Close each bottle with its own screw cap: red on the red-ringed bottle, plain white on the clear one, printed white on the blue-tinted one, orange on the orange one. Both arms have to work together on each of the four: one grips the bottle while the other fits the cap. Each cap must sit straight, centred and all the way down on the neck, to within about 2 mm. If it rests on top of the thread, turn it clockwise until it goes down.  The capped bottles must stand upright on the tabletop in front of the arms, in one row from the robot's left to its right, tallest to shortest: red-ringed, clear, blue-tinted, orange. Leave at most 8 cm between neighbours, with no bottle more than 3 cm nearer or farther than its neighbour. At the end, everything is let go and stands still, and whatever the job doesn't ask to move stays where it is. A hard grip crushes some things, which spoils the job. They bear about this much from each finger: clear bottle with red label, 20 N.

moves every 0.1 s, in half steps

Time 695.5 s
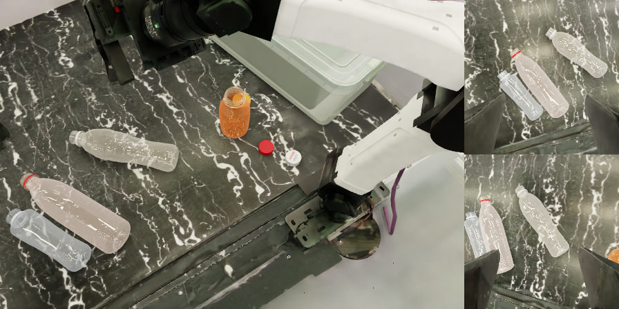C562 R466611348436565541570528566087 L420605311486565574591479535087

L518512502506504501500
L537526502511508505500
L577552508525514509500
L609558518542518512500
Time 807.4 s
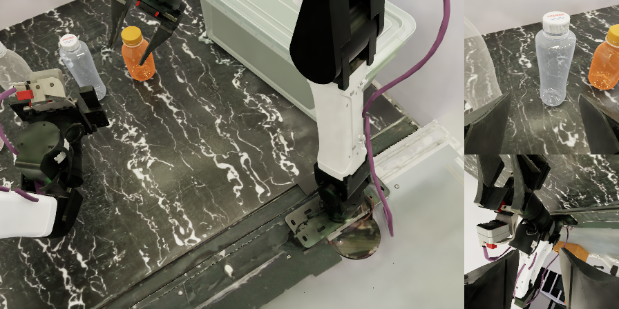C562 R462616357449582473585544473045 L426647363482498598598501518074

L490486489
L490488489
L490488489
L492488490
L493490493
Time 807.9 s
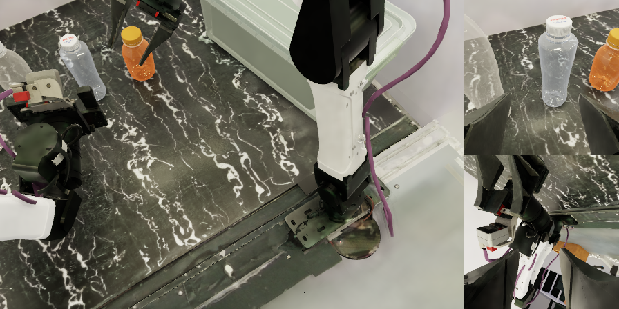C562 R462616357449582473585544473045 L425645362482497598598500518074

L495496497
L497502498
L498506499
L500506500
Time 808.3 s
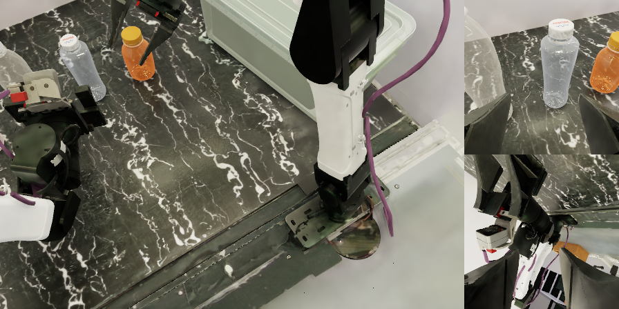C562 R462616357449582473585544473045 L424644362481496598598500519074

L500504500
L502504501
L500504500
L500504500
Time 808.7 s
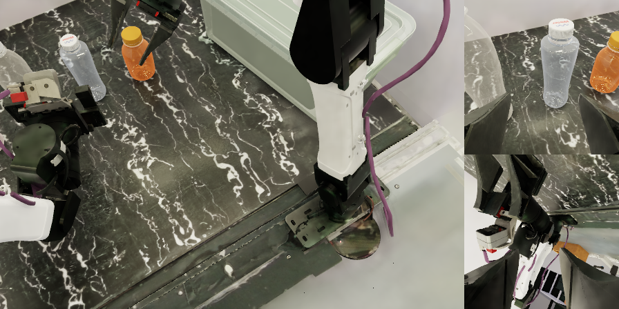C562 R462616357449582473585544473045 L424644362481496598598500519074

L499504502
L502504501
L502504501
L502504501
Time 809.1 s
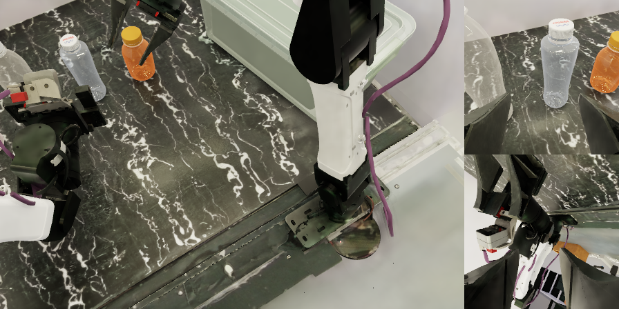C562 R462616357449582473585544473045 L424644362481496598598500519074

L499504502
hold
hold
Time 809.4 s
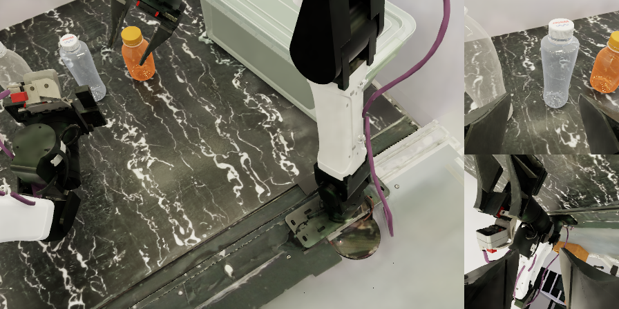C562 R462616357449582473585544473045 L424644362481496598598500519074

L502504501
done
